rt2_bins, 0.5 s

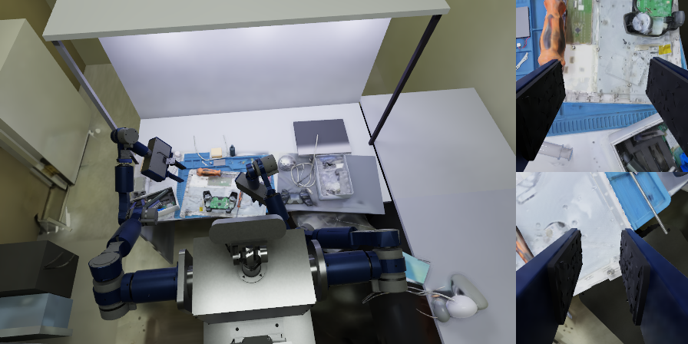R 370 -43 81, 9 -7 -99, -64 -77 0, 24. L 500 271 140, -6 -52 -85, -99 12 0, 54. Camera -172 -12 1258, 50 -3 -86, -9 -100 -1

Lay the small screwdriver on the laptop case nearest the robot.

0 121 158 127 127 126 171 184 128 128 128 128 128 128 95
